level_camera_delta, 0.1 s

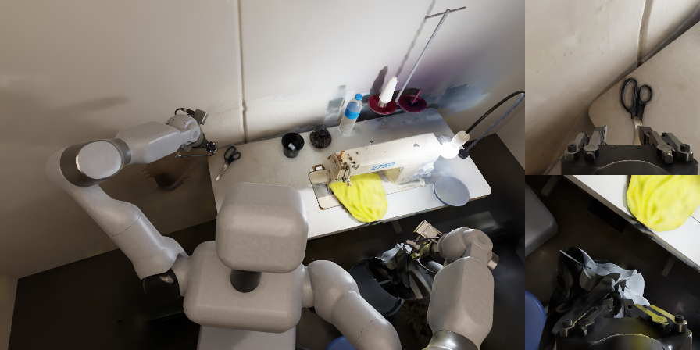R 516 973 261, 7 98 20, 66 -20 72, 10. L -181 1024 700, 17 91 37, 91 0 -41, 40. Camera 1943, 2 87 50, 100 -3 0

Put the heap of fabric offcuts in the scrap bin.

R510504497499503499490 L500500500500500500500
